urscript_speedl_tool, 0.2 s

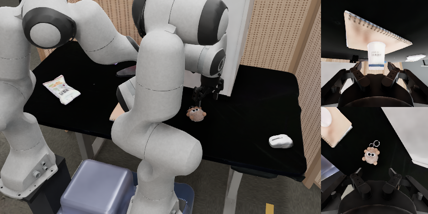R 197 820 965, 0 100 0, 84 0 54, 85. L -97 852 997, -16 50 85, -98 1 -19, 85. Camera 936, 0 66 75, 100 0 0

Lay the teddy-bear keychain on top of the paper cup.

speedl(in_tool([0.000, 0.000, 0.000, 0.00, 0.00, 0.00]), a=5) # right
rq_move(0) # right
speedl(in_tool([-0.016, -0.002, -0.105, 0.00, 0.00, 0.00]), a=5) # left
rq_move(0) # left
